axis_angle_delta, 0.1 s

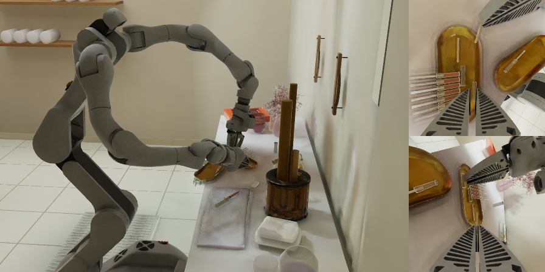R 544 75 42, 41 78 -47, 53 22 82, 2. L 475 207 26, -19 -16 -97, -77 -59 25, 12. Camera 552 -1767 836, -10 93 -34, 99 10 0

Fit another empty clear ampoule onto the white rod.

right position: 0.0 0.0 0.0; rotation: -0.68 -0.54 -0.50 0.1; gripper: 0.0
left position: -0.2 -0.3 -0.3; rotation: -0.39 0.29 0.87 0.4; gripper: 1.2
